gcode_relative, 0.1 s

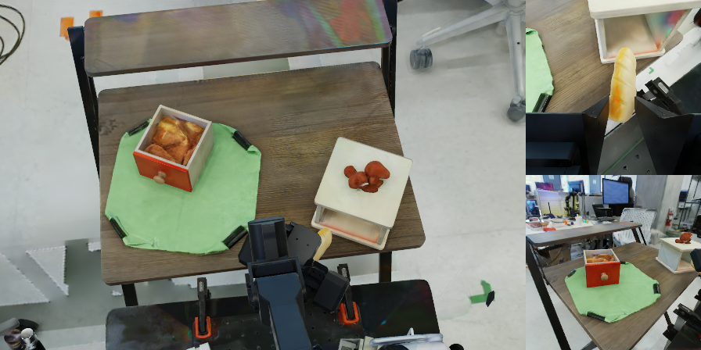R 289 -41 85, 50 -35 -79, -56 -83 0, 26. Camera -125 57 1204, 47 -3 -88, -6 -100 0

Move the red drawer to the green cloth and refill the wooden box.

G91 G1 X2.0 Y-2.8 Z-1.6 A0.0 B0.0 C0.0 S19.6
